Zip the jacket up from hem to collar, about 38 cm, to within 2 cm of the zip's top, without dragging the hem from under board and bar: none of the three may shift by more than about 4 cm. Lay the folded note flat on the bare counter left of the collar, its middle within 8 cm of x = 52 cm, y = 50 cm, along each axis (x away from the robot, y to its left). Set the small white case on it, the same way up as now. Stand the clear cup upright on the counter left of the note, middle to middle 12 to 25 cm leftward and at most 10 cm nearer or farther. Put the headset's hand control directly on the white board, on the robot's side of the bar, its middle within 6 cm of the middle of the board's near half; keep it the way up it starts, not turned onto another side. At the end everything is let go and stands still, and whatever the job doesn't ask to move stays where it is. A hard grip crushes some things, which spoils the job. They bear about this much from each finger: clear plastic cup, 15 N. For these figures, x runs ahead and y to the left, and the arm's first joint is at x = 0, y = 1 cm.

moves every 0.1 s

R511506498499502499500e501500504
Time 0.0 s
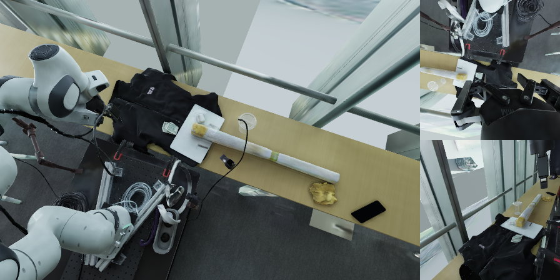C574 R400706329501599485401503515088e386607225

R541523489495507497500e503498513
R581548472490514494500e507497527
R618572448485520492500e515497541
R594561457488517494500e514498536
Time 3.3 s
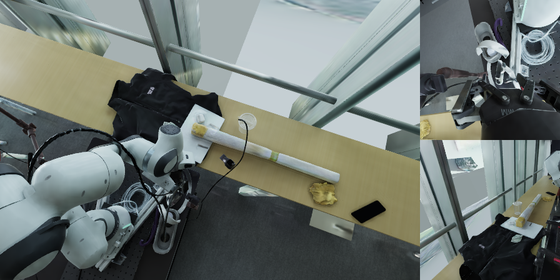C574 R459755265491584446418524552080e408609247

R499523490489518502460
R500528489486522504469
R500529491488519505480
R500529491490515504490
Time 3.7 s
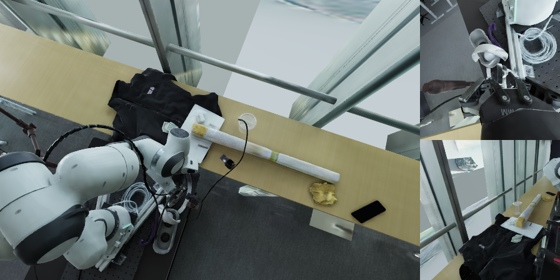C574 R458761261481579442427528562044e415612253

R499526491492510503500
R497522491494507503500
R498518493497505502500
R499516495498504501500
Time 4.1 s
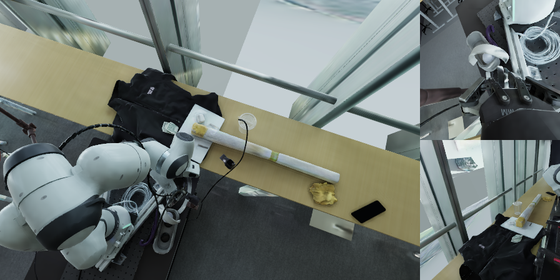C574 R456767258476576439429530564044e421615258

R501512498499503501500
R501509499499503500500
R502507500
R502506501
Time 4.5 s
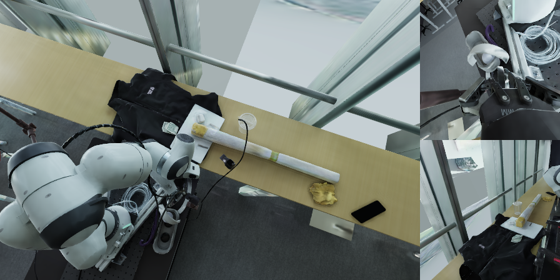C574 R456768257476575439430530565044e422616258

R502506501499502500460
R502506501499502500460
R502506501499502500460
R502505502499501501469
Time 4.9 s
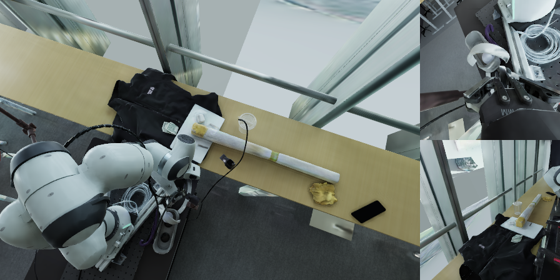C574 R456769256475575439431530565021e422617259

R501503503500501501479
R500503503500500501480
R500503503500500501480
R500503503
R500503503
R500503503
R500503503
R500493504
R499483505
R498474508
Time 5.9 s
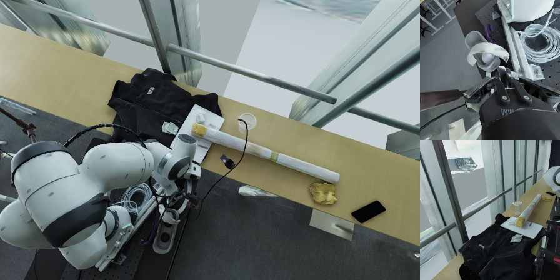C574 R457768257475575439432531566020e422616259

R497464509
R495451514
R494441520
R494432526
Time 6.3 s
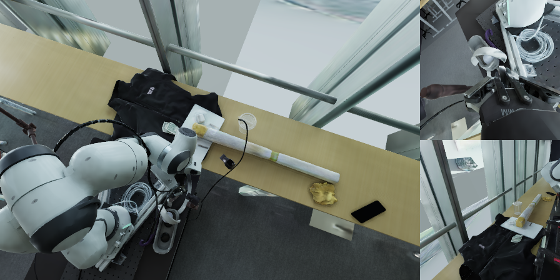C574 R457759262475575439433532567020e418614256

R494428529
R493444520
R493462510
R492478501500498503490
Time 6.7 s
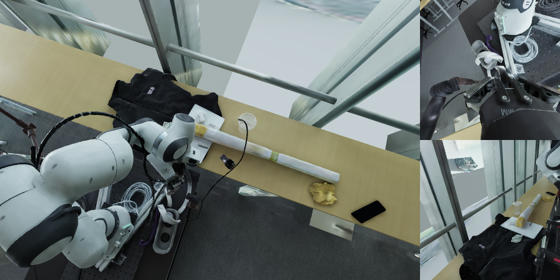C574 R458747269476576440433532567019e411611251

R492487496499499503490
R493489496499499503490
R493489496499499503490
R494490498
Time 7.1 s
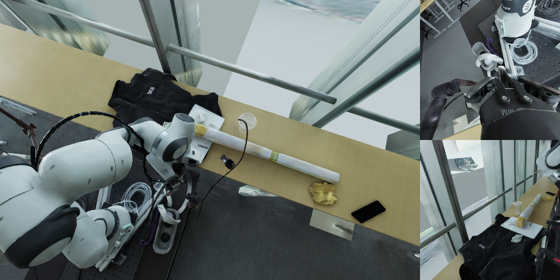C574 R456745268475575439432531566019e410610251

R496492499
R498494500
R499497500
R500499499
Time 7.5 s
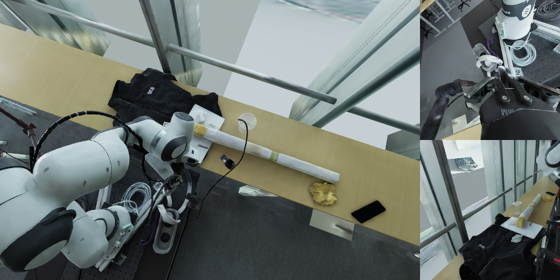C574 R456743268475575439431531566019e409610250

hold
R499502498
R499502498
R500502499
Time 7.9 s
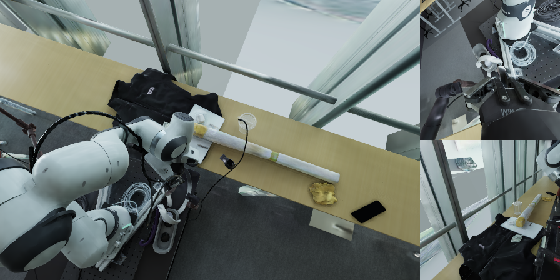C574 R456743268475575439431530566019e409610250

hold
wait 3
R505502514500493500490
R510502529500486500490
R512502532500485500490
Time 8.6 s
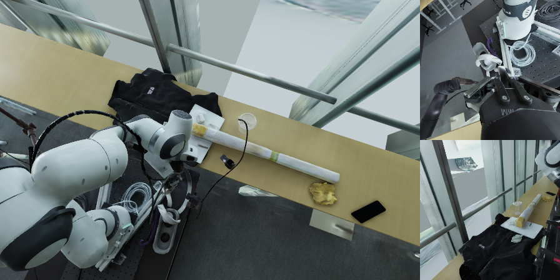C574 R455743271477575438427529562019e409610251

R517503540500481499490
R521504543499478499490
R521504537499481499490
R522505541499480499490
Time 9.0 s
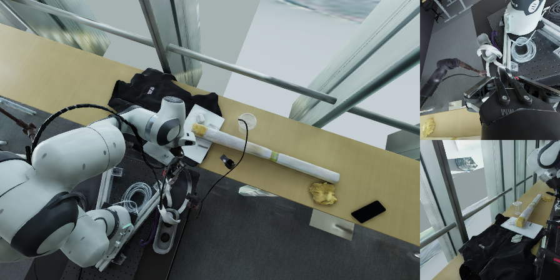C574 R458742282489576436417529548019e410611255

R523506544499479499490
R521506539499481499490
R521506543499480499490
R522506547499478499490
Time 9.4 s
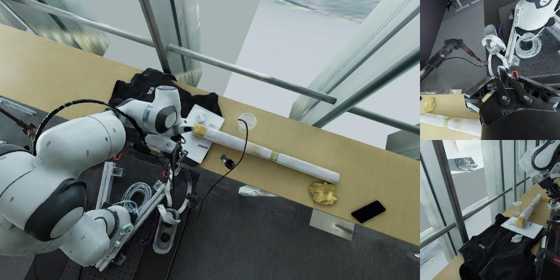C574 R462742292501575434410529532019e411613260

R521506541499481499490
R521508545499479498490
R522511547499477499490
R519511539499481499490
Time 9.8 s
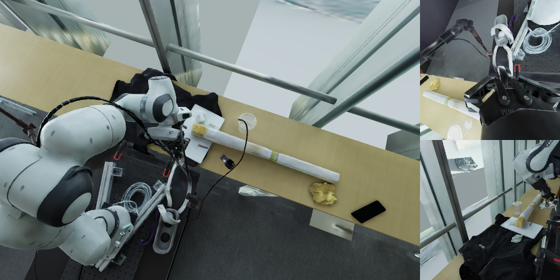C574 R466743302514575436405529514019e412615265

R517517541500480499490
R518522543500477499490
R518531544500474499490
R517537544499472499490
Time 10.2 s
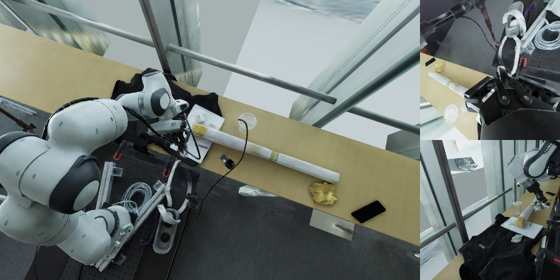C574 R470747311525576440404529497019e414618269

R512531533499479499490
R511535530499480499490
R511538529500479499490
R510534526500481499490
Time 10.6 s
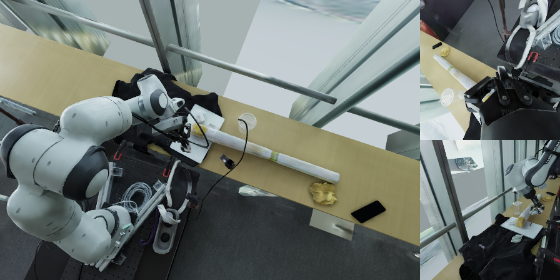C574 R472757319539575446408530475019e416622275

R509538526500480500490
R508542527500478500490
R507537525500481500490
R507541525500480500490
